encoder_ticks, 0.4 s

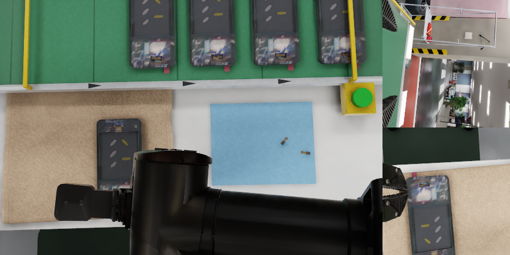R joints -81 -45 99 -127 -67 68 3, 308 -89 59, 2 23 -97, 100 -8 0, 4. L joints 21 19 8 -112 25 -2 5, 497 362 165, 100 9 -4, 9 -99 8, 94. Camera 341 -201 840, 12 2 -99, -2 -100 -3
1122,1538,3172,605,1288,2820,2088,4,2291,2268,2134,778,2327,2020,2109,94

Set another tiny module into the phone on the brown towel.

1125,1605,3170,630,1277,2850,2078,0,2291,2268,2134,778,2327,2020,2109,95
